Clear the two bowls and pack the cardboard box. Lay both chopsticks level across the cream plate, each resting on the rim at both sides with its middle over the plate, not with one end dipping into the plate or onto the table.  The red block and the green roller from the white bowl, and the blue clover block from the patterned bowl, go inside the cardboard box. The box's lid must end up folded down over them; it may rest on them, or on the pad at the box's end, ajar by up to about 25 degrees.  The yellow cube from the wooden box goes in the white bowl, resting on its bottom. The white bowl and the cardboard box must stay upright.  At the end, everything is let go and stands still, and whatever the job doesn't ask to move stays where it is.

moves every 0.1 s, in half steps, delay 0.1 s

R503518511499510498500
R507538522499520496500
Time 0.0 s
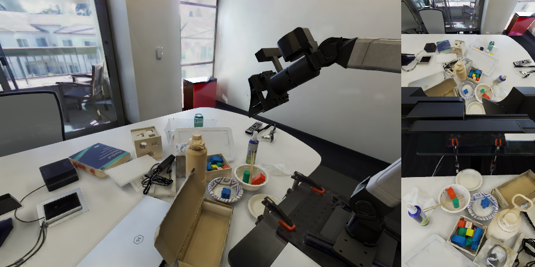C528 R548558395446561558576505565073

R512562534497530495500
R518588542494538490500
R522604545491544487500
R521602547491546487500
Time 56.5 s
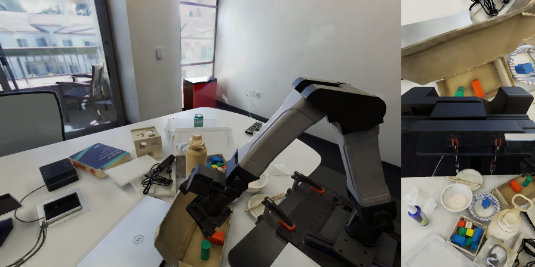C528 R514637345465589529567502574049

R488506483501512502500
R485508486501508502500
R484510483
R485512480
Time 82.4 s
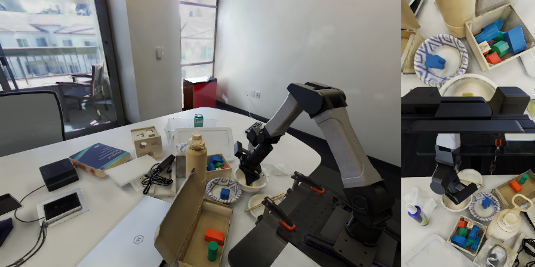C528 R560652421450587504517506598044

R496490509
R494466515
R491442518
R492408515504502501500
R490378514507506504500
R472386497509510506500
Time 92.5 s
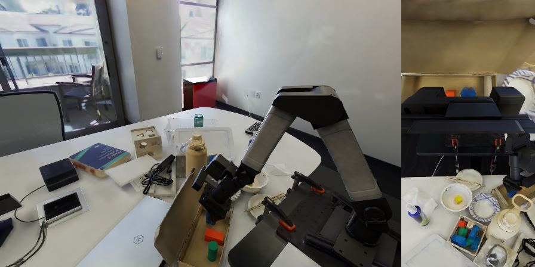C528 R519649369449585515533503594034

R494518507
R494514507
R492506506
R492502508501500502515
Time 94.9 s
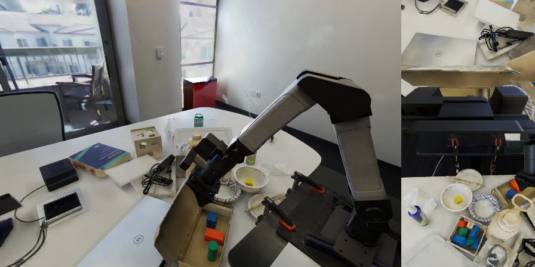C528 R505625369444581515531504595041

R486382472496506484500
R480404483496506484500
R476422488497506487500
R470454497497504487500
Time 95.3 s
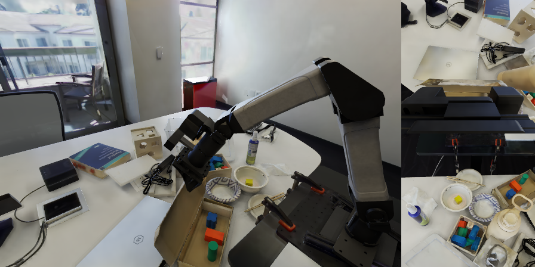C528 R495606367444581515531504595035

R471490501496504483500
R490518498495504480500
R499528498497504481500
R499522498498504483500
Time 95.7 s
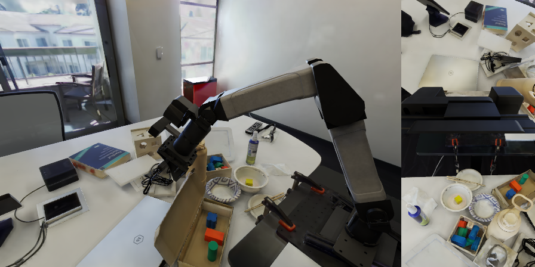C528 R488604369446583515532504595035

R483512502499502489500
R481508503500502492500
R494508499500502492500
R500510498500502492500
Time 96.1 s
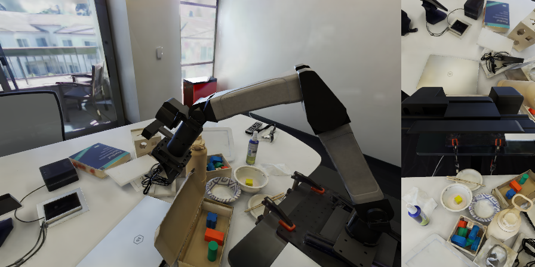C528 R482604370447583515532504595035

R503510497500502492500
R496510499500502492500
R494510500500502494500
R494510500500502494500
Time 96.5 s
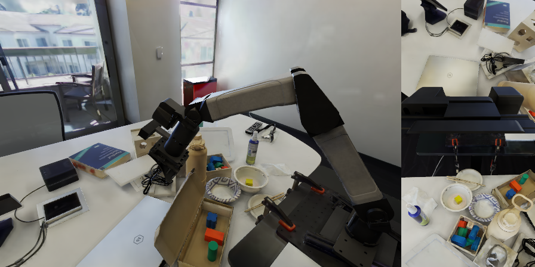C528 R480605371447584515532504595035

R497510497500502492500
R503508497500502492500
R507508496500502492500
R512508493500502492500
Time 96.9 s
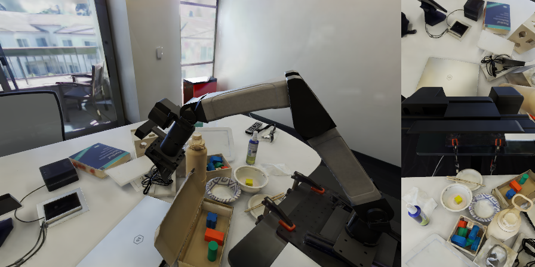C528 R478605371447584515532504595035

R512506495500502494500
R510506494500502494500
R510506494500502494500
R508506494
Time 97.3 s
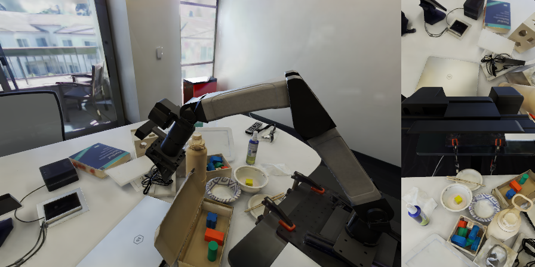C528 R479606371449585515533504594035

R505504495
R502502499
hold
hold
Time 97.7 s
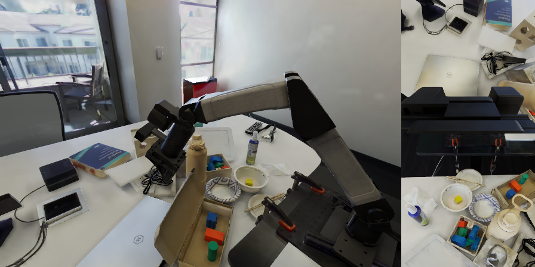C528 R480606370450586515533503594035

hold
R488520505
R477540509
R475566510
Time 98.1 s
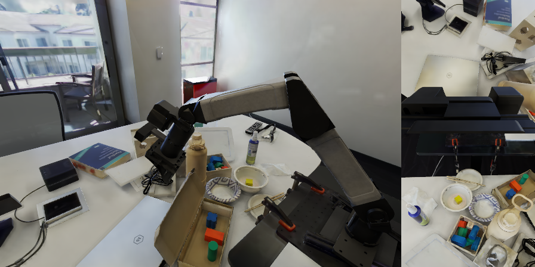C528 R479607371451586515533503594035

R479580509
R504572501
R524562494502500507500
R551532486502500507500
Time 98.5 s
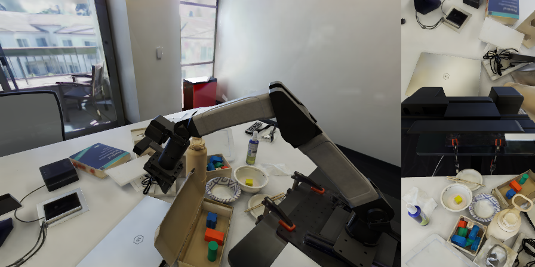C528 R479621371453587514533503594035

R558484484503500511500
R553440485506500518500
R540420487508500525500
R542436488508500525500
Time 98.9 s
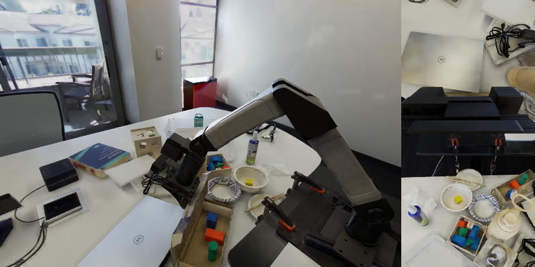C528 R496626365458590513534503594035

R551462484505500520500
R560494482504500516500
R563510481503500511500
R556520483503500513500
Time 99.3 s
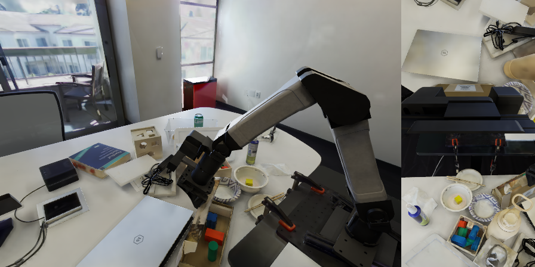C528 R508627362456589513534503594035

R545522486504500516500
R529522491506500518500
R516520494506500518500
R504520499506500518500
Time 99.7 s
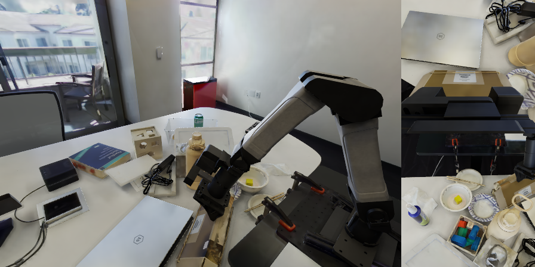C528 R517634359457589513534503594035

R504524499504498516500
R514534495503498511500
R520546493502498507500
R522540493
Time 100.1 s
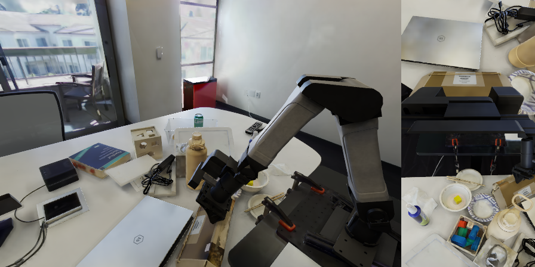C528 R516638359448584516534503594035

R527534492
R529510491498498491500
R525490492497498489500
R525458492497498489500
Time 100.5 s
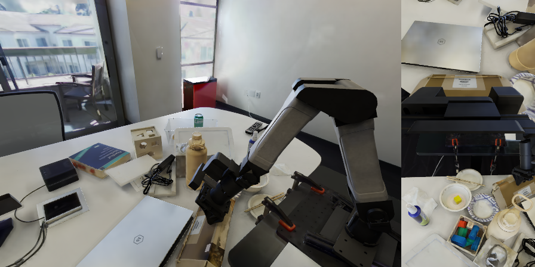C528 R515639359446582517534503594035

R522428493497498489500
R518398494498498493500
R502378499
R498390500
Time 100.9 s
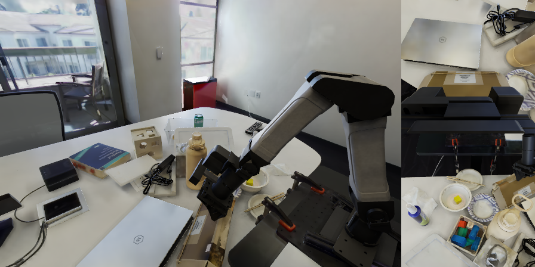C528 R517628359450585515534503594035

R504412499
R516450496
R522476493500498494500
R518486494
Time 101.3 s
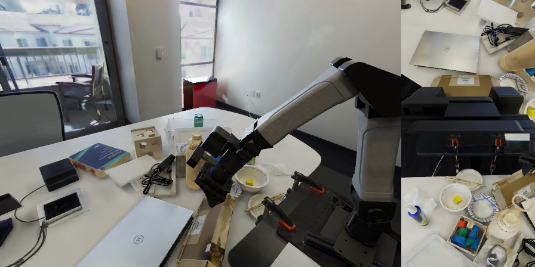C528 R516619359450585515534503594035

R509484498
R502480499
R500480500
R498480500500498506500
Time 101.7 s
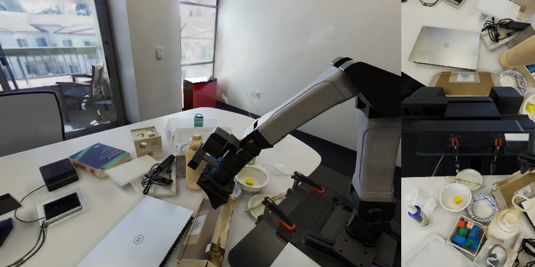C528 R517619359452586515534503594035

R498486500
R500496498
R504504499
R504508499
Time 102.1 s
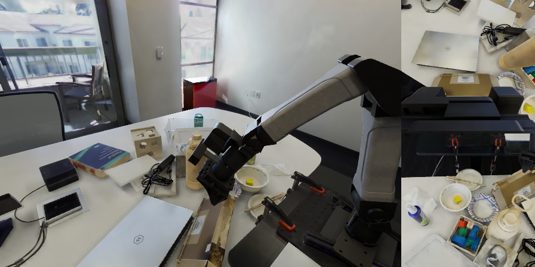C528 R517616359449585516534503594035

R504508499
R504506499
R502504499
hold
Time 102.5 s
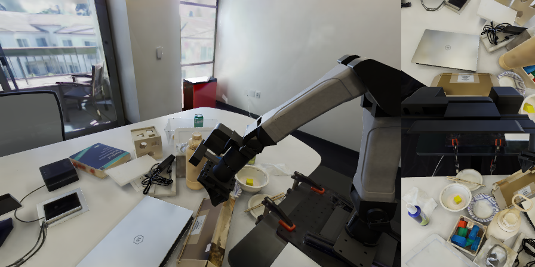C528 R517617359450585515534503594035

hold
hold
hold
hold
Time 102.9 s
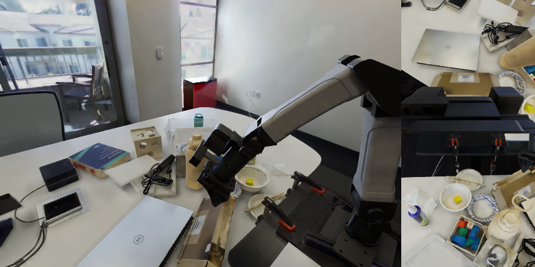C528 R517617358450585515533503594035

hold
hold
hold
hold
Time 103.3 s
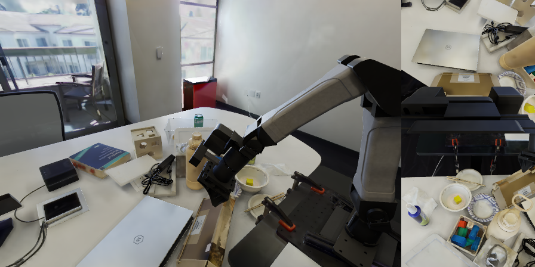C528 R517617358450585515533503594035

hold
hold
hold
hold
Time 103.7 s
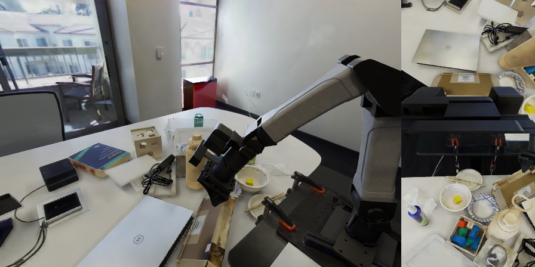C528 R517617358450585515533503594035

done
